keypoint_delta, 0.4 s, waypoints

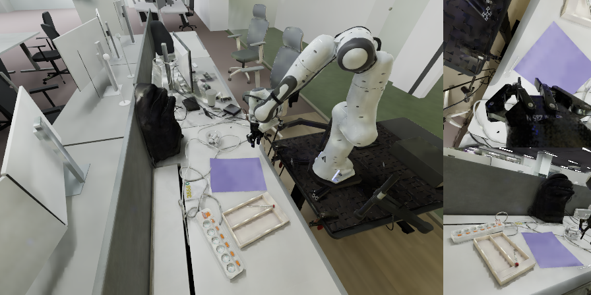R 204 795 886, 7 99 -14, -77 -3 -64, 43. Camera 931, 0 68 73, 100 1 0

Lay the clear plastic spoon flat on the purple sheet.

R554591558501495453482500517
